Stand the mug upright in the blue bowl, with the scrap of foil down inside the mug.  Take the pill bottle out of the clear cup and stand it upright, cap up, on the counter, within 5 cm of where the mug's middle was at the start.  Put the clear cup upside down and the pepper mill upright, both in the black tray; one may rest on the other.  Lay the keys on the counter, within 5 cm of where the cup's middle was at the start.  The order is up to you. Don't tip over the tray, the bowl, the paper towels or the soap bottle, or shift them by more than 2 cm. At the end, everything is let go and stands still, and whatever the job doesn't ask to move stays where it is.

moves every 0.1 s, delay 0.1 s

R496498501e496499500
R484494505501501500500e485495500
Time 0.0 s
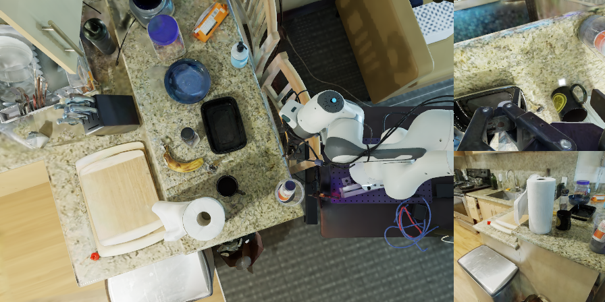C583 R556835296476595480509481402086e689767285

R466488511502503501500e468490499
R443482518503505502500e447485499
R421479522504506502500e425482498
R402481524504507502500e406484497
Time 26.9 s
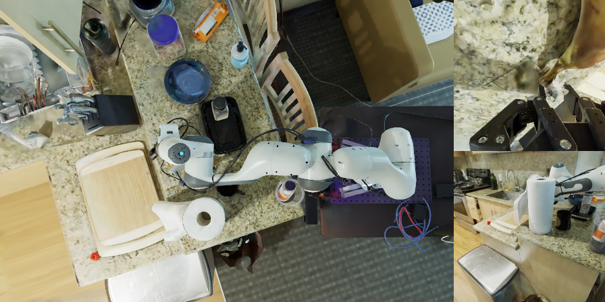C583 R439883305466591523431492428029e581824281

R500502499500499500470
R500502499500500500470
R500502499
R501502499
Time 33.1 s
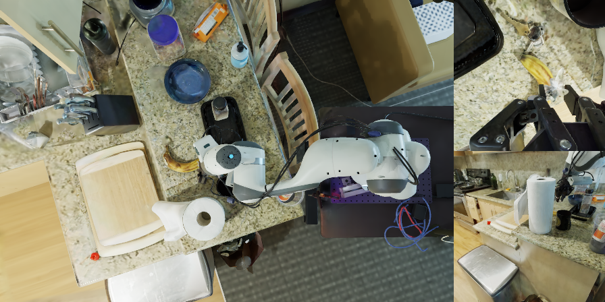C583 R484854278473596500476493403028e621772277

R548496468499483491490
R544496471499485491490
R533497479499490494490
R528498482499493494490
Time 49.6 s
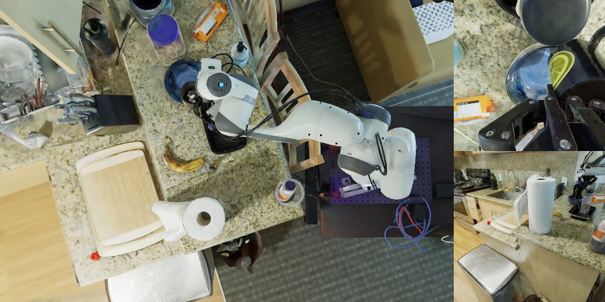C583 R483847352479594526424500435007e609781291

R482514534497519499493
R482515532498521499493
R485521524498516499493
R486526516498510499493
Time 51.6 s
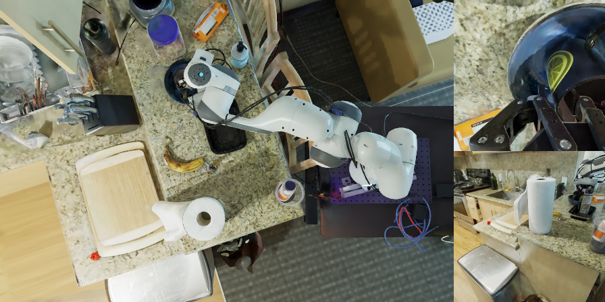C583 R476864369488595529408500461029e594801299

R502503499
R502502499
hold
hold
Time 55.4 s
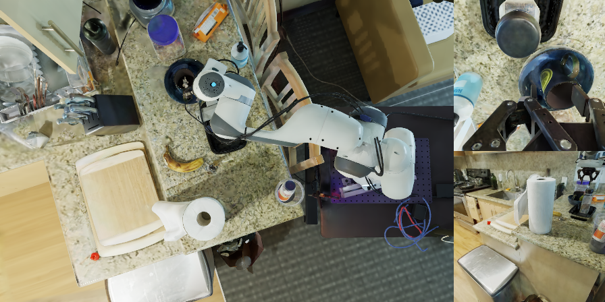C583 R487837344487597522405495469047e609781289

R576481382480514501500e589448479
R563491414485510501500e572461486
R573496414485510500500e580466490
R585502410484512498500e587472495
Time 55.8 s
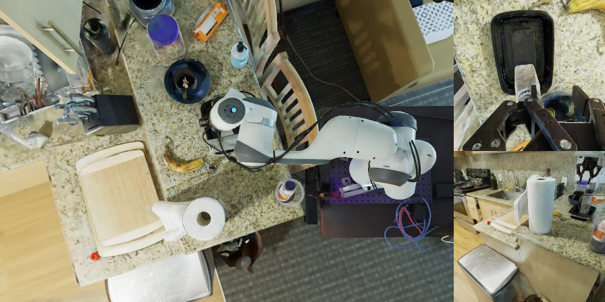C583 R501828313488599510402490482047e628769283

R599507400483513496500e597477499
R579507424487510497500e577484502
R585509428488509497500e581490507
R590515434489510496500e582496512
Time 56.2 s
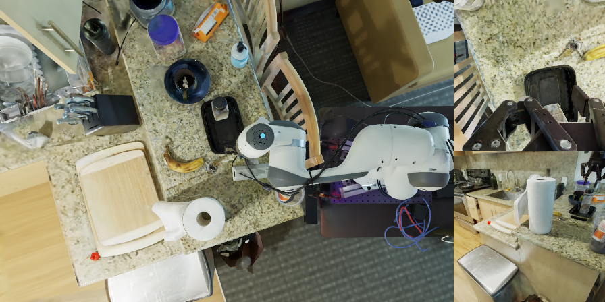C583 R523827287492600500400492494047e649763281

R597521433490511495500e585502515
R597523438491510495500e583507518
R588523449492509496500e575511520
R572521463493508497500e562512519
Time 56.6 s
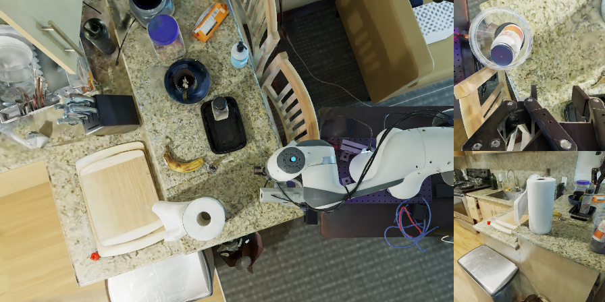C583 R548830268498600496400498504047e669762283

R551518477493506499500e545511515
R530513486494504499500e528508510
R514509491494503500500
R505507492494502500500
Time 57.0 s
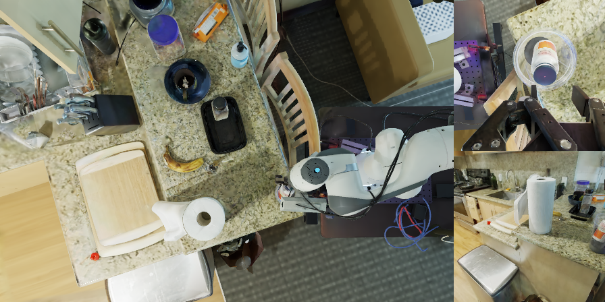C583 R563834262499600495400500508047e682765286

R501506492494501500500
R499505492494501500500
R499504492494501500500
R498503495495501501500
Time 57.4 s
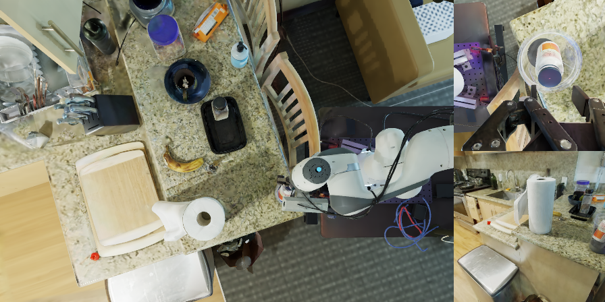C583 R565835261500600493400501509047e683765287

R497502497497501501500
R497502498
R499501499
R499500499
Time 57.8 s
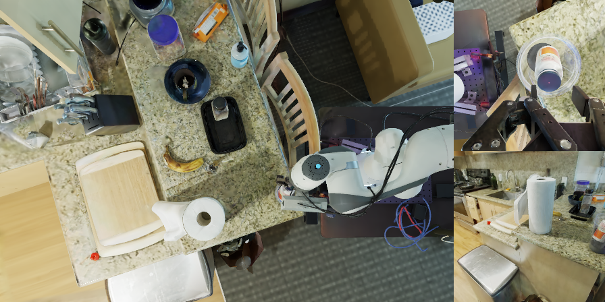C583 R564836260500599490401501510047e683765287

hold
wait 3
R500511498
R500523496500502500500
R500529495
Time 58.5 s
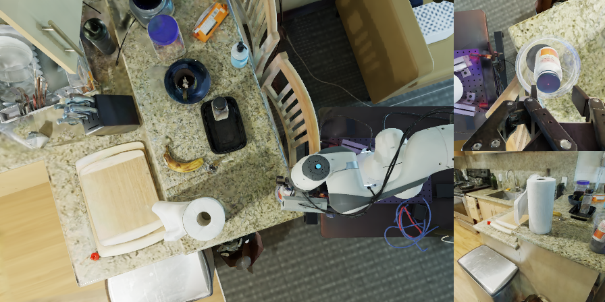C583 R564837259499599489401500510047e683765287

R500531496
R500526496
R499522497
R498517497
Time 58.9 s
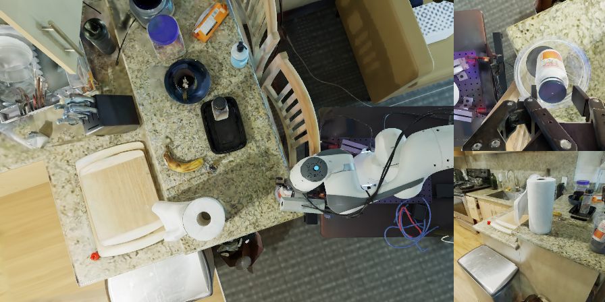C583 R564845259499599489401500511047e683765287

R498514497
R498512497
R498510497
R497509498
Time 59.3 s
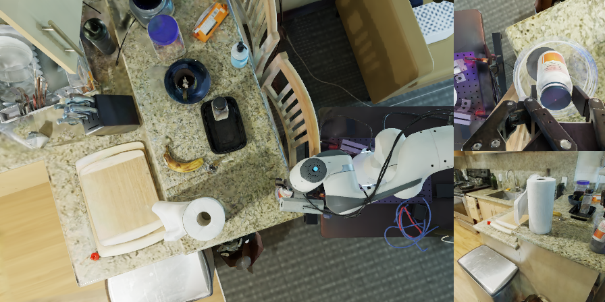C583 R564848258498599489401500511047e683765287

R497508498
R498506498
R498505499
R497503499
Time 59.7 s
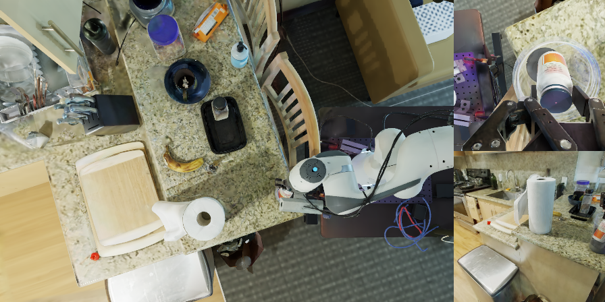C583 R564850258498599489401500511047e682765287

R497503499
R497503499501501499460
R497503499501501499460
R497502499501501499460
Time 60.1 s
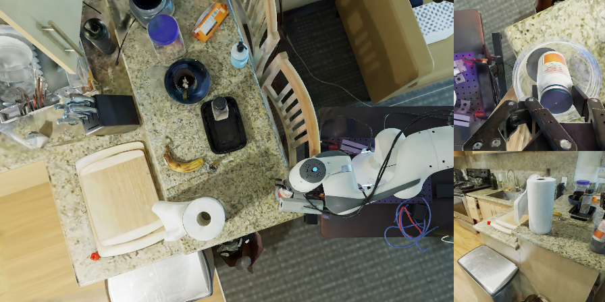C583 R564850258498599489401500511045e682765287

R498502499501501500461
R498502499501500500461
R498502499501500500461
R499502500
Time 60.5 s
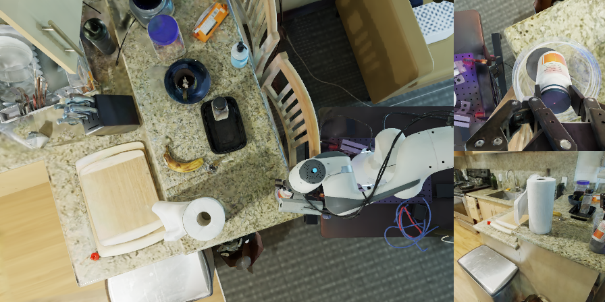C583 R564850257498599489401499512039e682765287

R499502501
R500502502
R500502502
R500492502
R500483502
R501464503
R503445503
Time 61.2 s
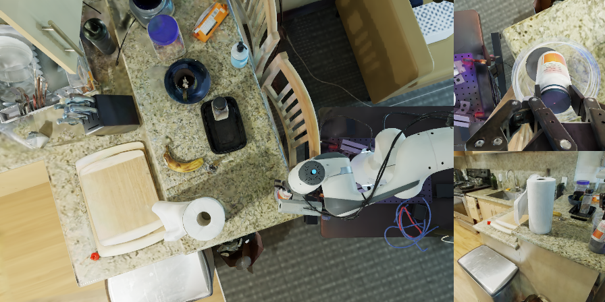C583 R563850257498599489401499512039e681765287

R506428505
R509419506
R513416508
R515417509
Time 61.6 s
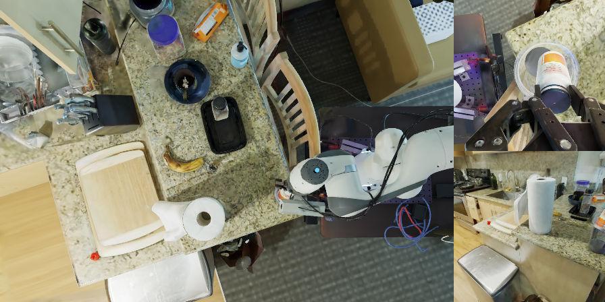C583 R563834257498599489401499512039e682765287

R514439508
R512460507
R510478507
R510487506
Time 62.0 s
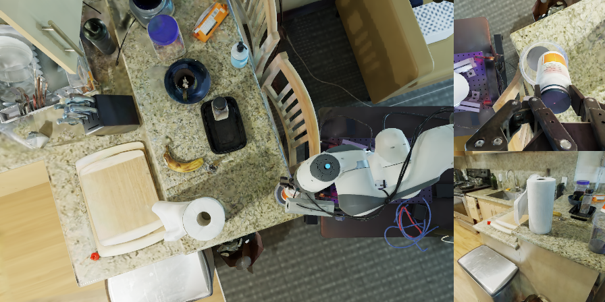C583 R564819258497599489401499512039e683765287

R509489506
R509489506
R507489506
R505491505
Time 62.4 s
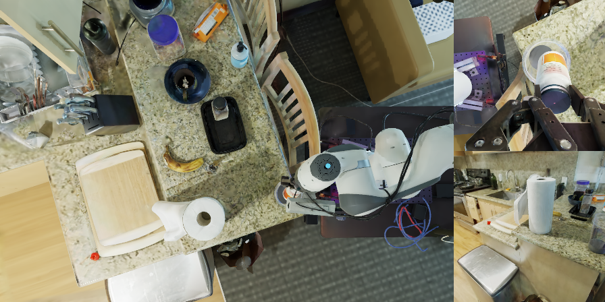C583 R565817258499599489401500512039e683765287

R504495504
R502498503
R501501502
hold
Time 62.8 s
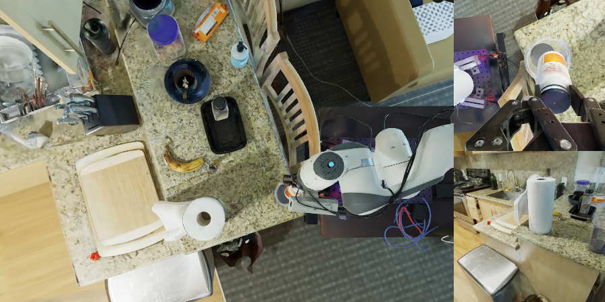C583 R566815259498599490401500512039e684765287

R500502500
R500502500
R500502500
R500502500
R500502500
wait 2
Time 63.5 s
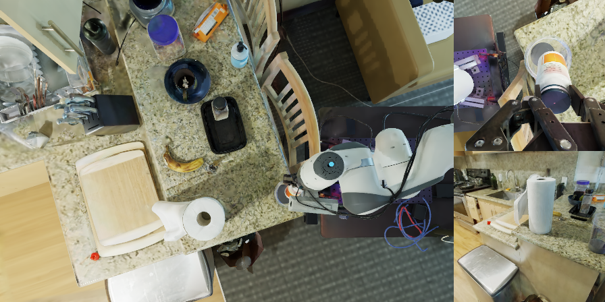C583 R566815259499599490401500512039e684766287

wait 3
R486497497499494503490
R473495495497487507490
R458494492498481509490
R449495491500478509490
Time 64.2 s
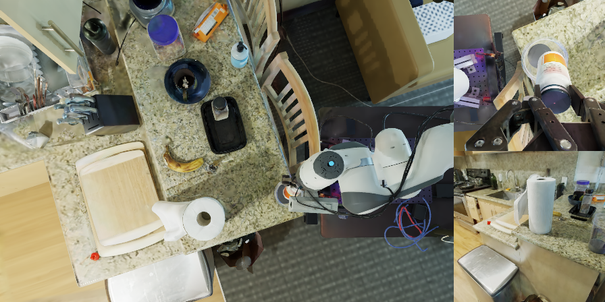C583 R564815259496599489400497506039e683765287

R454496492501481507490
R451500492503480506490
R448502492504479506490
R453502493504482506490
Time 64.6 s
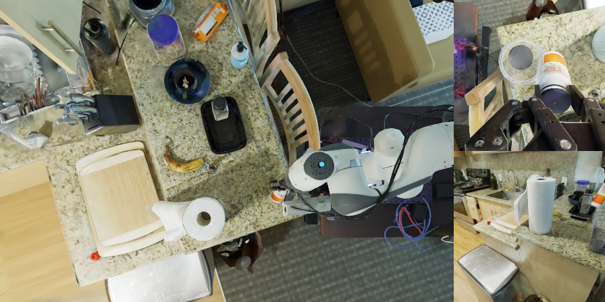C583 R553815257491599488401489488039e676764287

R451507493505481506490
R450511494506479506490
R457510495505481505490
R456515496506480504490
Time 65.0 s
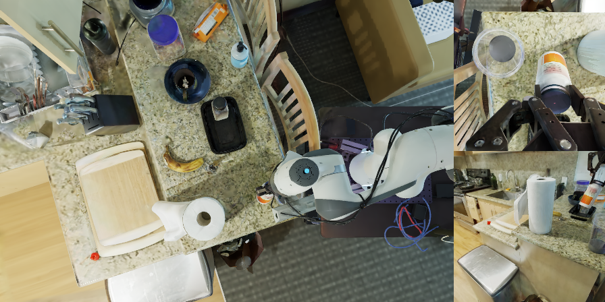C583 R541818256488599491406485470039e667762285

R455519496507478505490
R461516497507482504490
R462521497508481504490
R461525498509478504490
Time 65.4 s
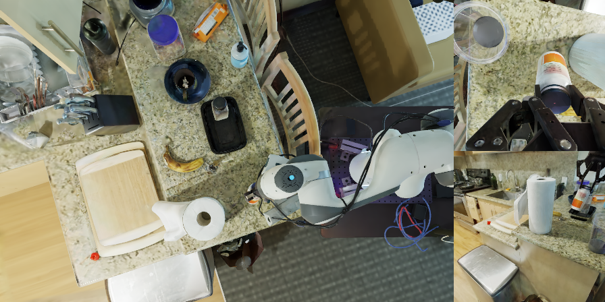C583 R532824256486599494413485453039e659762282

R468520498507482503490
R468525500508480503490
R468529500509478503490
R473522500507482503490
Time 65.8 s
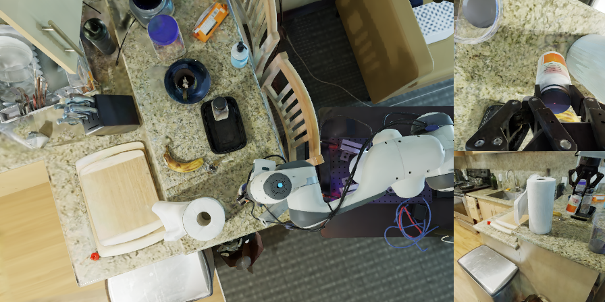C583 R524832256484599499423487437039e653762280

R475528500508481502490
R476532501509478502490
R478537502511475502490
R480541502512473501490
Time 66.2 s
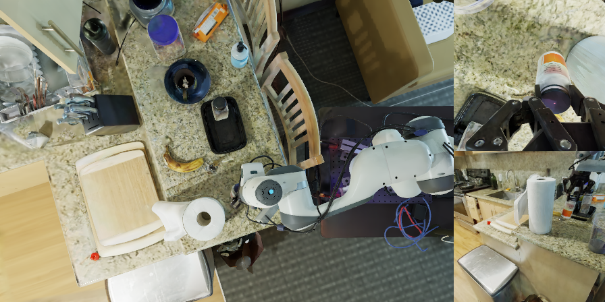C583 R518840256483598505436492423039e647763278

R484541502512473500490
R486539501512472500490
R490533500510478500490
R492529500507483500490
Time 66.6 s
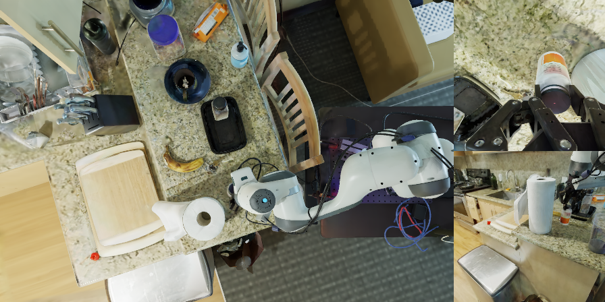C583 R515853257482598512457503410039e642764275

R494523499504489500490
R495518499502493501490
R495514499501495501490
R496511500501496501490
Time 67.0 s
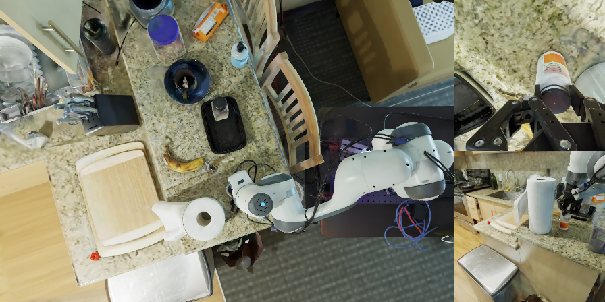C583 R514860257482597514465507407039e639765274

R496509500501496501490
R495508500501497501490
R495506500500497502490
R495504499500497502490
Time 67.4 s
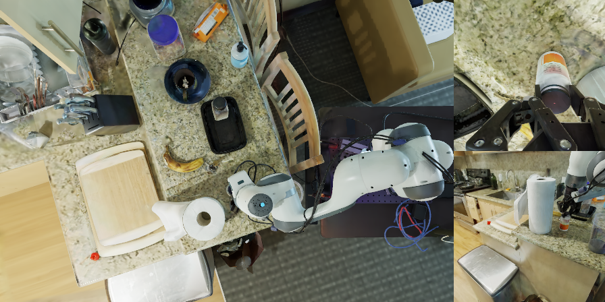C583 R514862257482597515466508406039e639765274

R495503500500497501519
R496503500501497501519
R496503500501497501519
R496503500500497501514
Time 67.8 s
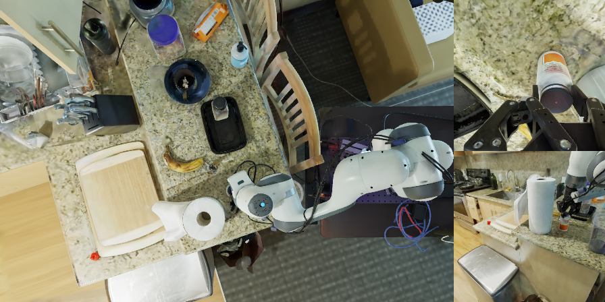C583 R514862257481597515466508406048e638765274

R497503500500498501505
R498503500
R499502501
hold
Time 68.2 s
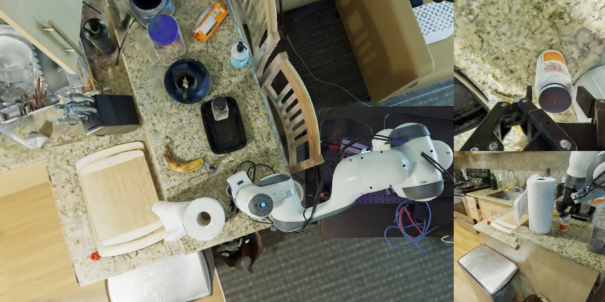C583 R513863257480597514468507406058e638765273

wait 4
R501490500
R502480499
R503460498
R506442498
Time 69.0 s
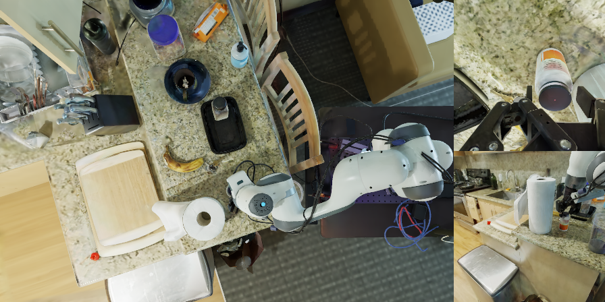C583 R513862257479597514468507406058e638765273

R508429498
R510422497
R509422496500500497528
R508424496500500497528
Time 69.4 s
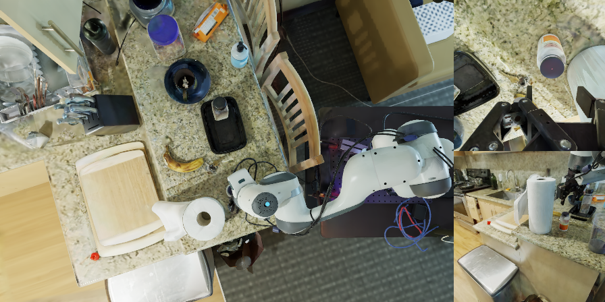C583 R512842258477596515468507406059e643764275

R507448495500500497526
R506471493500500496517
R506490492499500496509
R506498492499500496500
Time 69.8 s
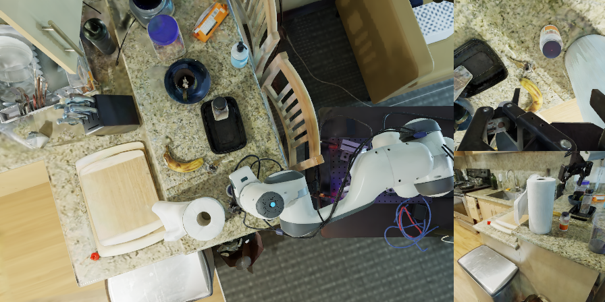C583 R513826258477596515468507406086e645763276

R505499493499500496500
R505499493499500496500
R504498493499500497500
R502498494
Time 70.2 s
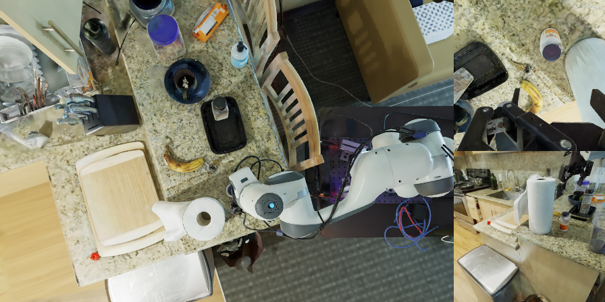C583 R514826257479597515468508406086e645763276

R501499497
hold
hold
hold
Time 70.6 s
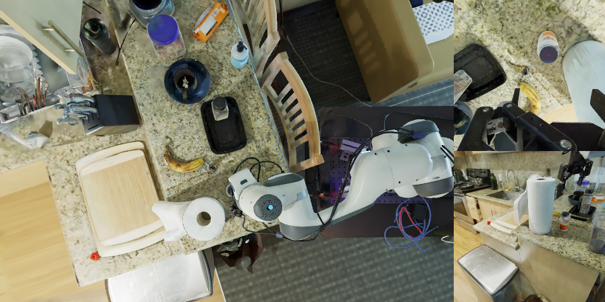C583 R514826256480597515468508406086e644763276

hold
R504507498502497498500e499500499
R514525490508490493500e496501495
R531550481517478485500e493502489
R550576474528465477500e489504482
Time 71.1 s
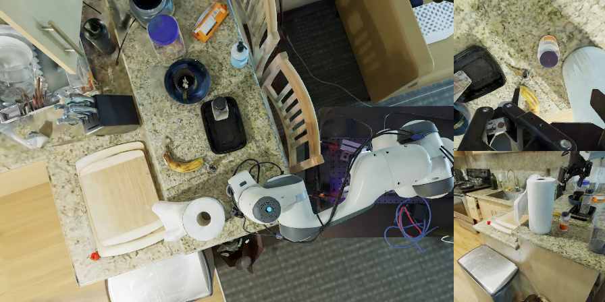C583 R517829254484597517474512404086e643764274

R567592474537454469500e487505476
R579597481545444463500e487507470
R585589491550437459500e489509466
R583573502554433457500e493510463
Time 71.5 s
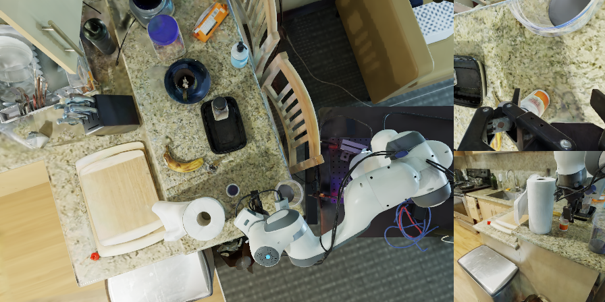C583 R537856245502588548529545416086e639766267

R575554509557433456500e498510461
R562534512558435458500e502510462
R547518509557440461500e506510465
R534506503554446467500e508509469
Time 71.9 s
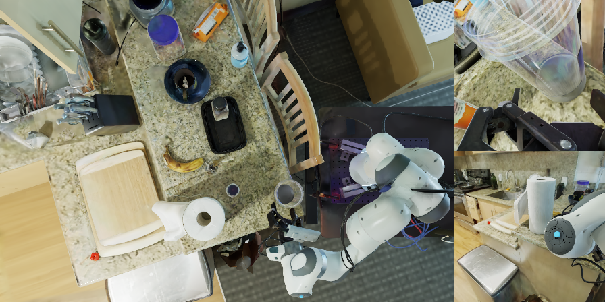C583 R562874244489548587589543487086e636770254

R522498498548454473500e510508474
R513495495539463480500e510506481
R506494495527474488500e509502489
R500494498515484494500e506500497
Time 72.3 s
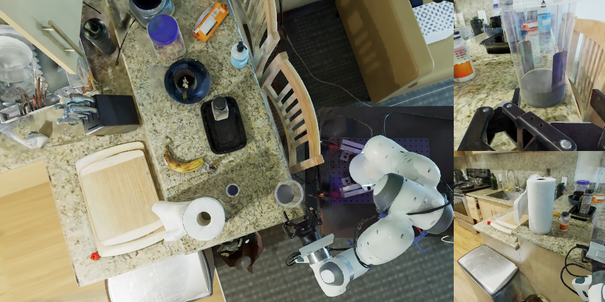C583 R571875243458512590591507542086e638773245

R496495500507491498500
R495495501502494500500
R495496501501495500500
R496497501500496501500
